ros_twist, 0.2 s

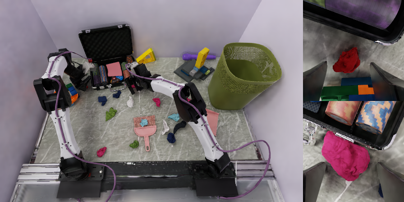R 491 70 19, 57 43 -70, 61 -79 0, 88. L 493 396 29, 19 -31 -93, -83 -56 1, 71. Camera -124 7 858, 52 -3 -86, -2 -100 2

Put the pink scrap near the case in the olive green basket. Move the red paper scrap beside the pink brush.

right_twist: {linear: {x: 0.009, y: 0.005, z: -0.001}, angular: {x: 0.05, y: 0.01, z: 0.02}}
right_gripper: {position: 0.085}
left_twist: {linear: {x: 0.003, y: -0.003, z: -0.007}, angular: {x: 0.00, y: 0.00, z: 0.00}}
left_gripper: {position: 0.067}
